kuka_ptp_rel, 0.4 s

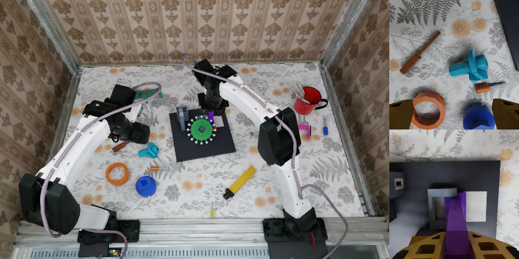R joints 32 128 119 -66 5 23, 417 -42 114, 24 6 -97, 18 -98 -2, 15. L joints -20 80 69 -63 -2 -6, 280 224 164, 27 -5 -96, -19 -98 -1, 67. Camera -161 0 965, 50 2 -87, 0 -100 -2

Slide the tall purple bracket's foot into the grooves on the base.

R: PTP_REL {A1 1.21, A2 1.13, A3 1.85, A4 -0.58, A5 0.49, A6 1.39}
R: GRIP(12.2)
